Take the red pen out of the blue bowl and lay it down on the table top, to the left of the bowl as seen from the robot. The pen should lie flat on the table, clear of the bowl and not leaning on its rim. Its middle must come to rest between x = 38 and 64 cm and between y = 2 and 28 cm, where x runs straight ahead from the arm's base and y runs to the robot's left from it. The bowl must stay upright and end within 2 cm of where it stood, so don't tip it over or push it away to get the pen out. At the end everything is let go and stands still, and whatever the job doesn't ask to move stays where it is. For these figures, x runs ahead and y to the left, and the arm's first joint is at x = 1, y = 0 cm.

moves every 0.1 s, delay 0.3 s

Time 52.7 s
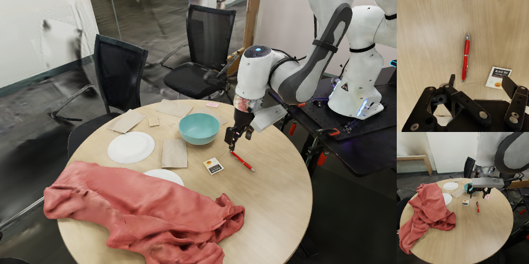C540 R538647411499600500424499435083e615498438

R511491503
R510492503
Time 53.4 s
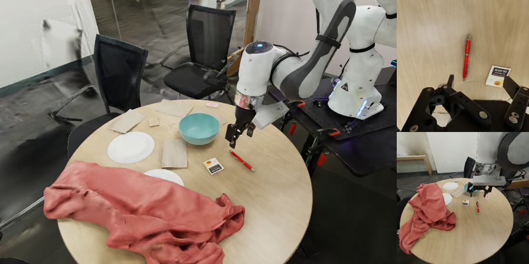C540 R539645411499600501424500436087e617497438

R504496501
R501499501
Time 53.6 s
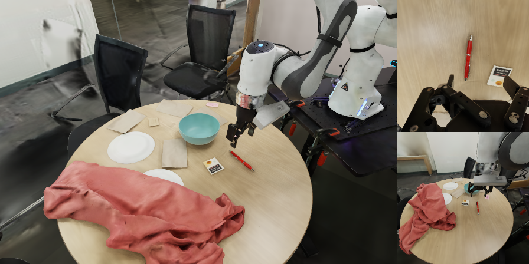C540 R541644412500600502423501436087e618496439

hold
R498502500
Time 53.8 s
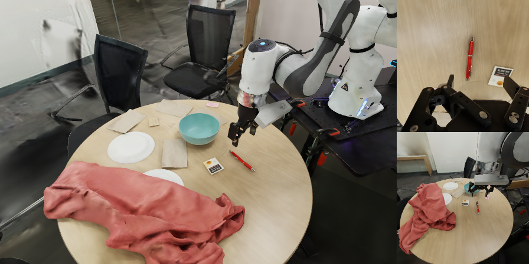C540 R542643412500600502423501436087e619495439

R498502500
R498502500
